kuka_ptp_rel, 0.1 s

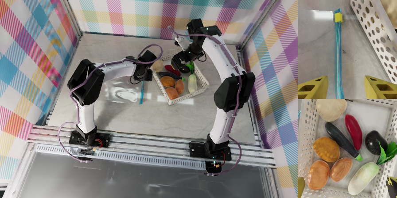R joints 21 112 113 -73 -7 -18, 403 -132 192, 24 21 -95, 64 -76 -1, 100. L joints -37 108 76 -34 -13 -36, 373 67 68, 44 -7 -89, 1 -100 8, 43. Camera -185 3 860, 47 3 -88, 10 -100 2

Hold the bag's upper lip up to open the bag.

L: PTP_REL {A1 -0.01, A2 -0.03, A3 -0.09, A4 0.04, A5 0.00, A6 0.00}
L: GRIP(41.7)
